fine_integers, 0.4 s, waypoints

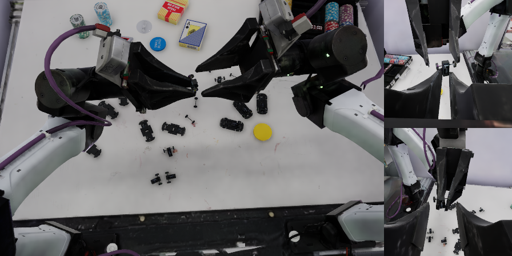R 247 -16 348, -14 98 16, 99 14 2, 46. L 244 18 329, -10 -97 22, -99 10 0, 10. Camera -24 28 803, 37 -2 -93, -7 -100 0
24720,-1572,34834,-9876,-11584,-11835,4633,24445,1829,32909,9800,-10893,12245,1040

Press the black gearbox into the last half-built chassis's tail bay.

24634,-1282,34928,-9686,-11742,-11554,4586,24448,1826,32946,9790,-10905,12276,0
